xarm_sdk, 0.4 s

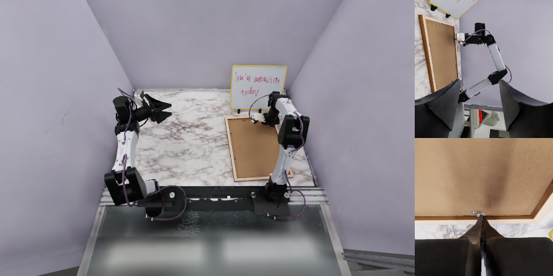R 422 -380 47, 1 0 -100, 100 6 1, 0. L 328 214 326, 61 -78 -12, 2 -13 99, 59. Camera -187 38 959, 49 -1 -87, 0 -100 1
right.set_servo_cartesian([422.3, -380.1, 46.9, 179.3, 0.3, 93.5])
right.set_gripper_position(0)
left.set_servo_cartesian([327.8, 214.0, 326.1, 96.7, -3.8, 37.5])
left.set_gripper_position(577)

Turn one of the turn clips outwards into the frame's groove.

right.set_servo_cartesian([421.8, -379.8, 44.8, 179.4, -0.1, 93.5])
left.set_servo_cartesian([327.7, 213.9, 325.9, 96.7, -3.7, 37.4])
left.set_gripper_position(585)
